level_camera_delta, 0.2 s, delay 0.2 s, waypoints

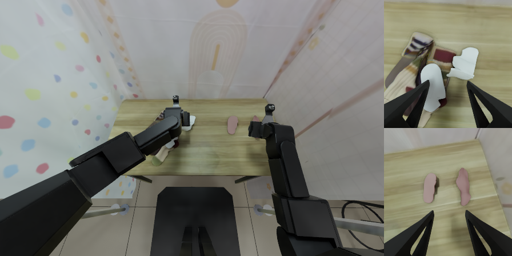R 305 504 284, 9 83 55, 99 -1 -15, 61. L -73 539 350, -1 91 41, 100 0 3, 76. Base. Camera 629, 0 87 50, 100 0 0

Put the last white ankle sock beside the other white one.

R500500500499500500501 L481500487501494500501 B500500500
